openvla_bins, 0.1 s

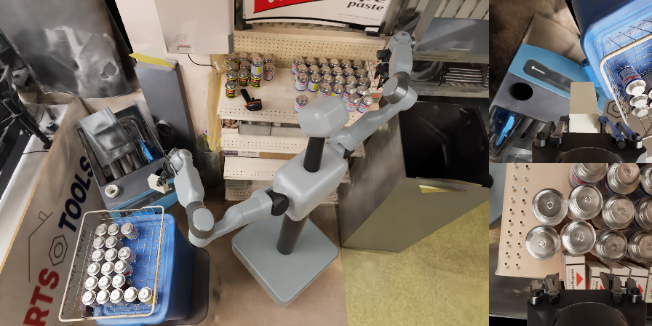R 717 -434 1837, 0 40 92, -7 -91 40, 65. L -422 98 1691, -48 40 78, -40 70 -60, 39. Camera 1503, 0 -51 -86

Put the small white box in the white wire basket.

128 127 128 128 126 128 182 121 138 128 130 127 122 0
